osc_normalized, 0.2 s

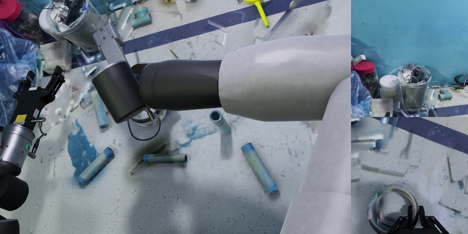R 407 -6 38, 32 12 -94, 34 -94 0, 11. L 465 214 147, 95 -15 -28, -14 -99 3, 70. Camera 126 -244 685, 31 28 -91, -10 -94 -33

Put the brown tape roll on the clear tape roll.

[0.000, 0.000, 0.000, 0.000, 0.000, 0.000, 0.27, 0.000, 0.000, 0.000, 0.000, 0.000, 0.000, -1.00]
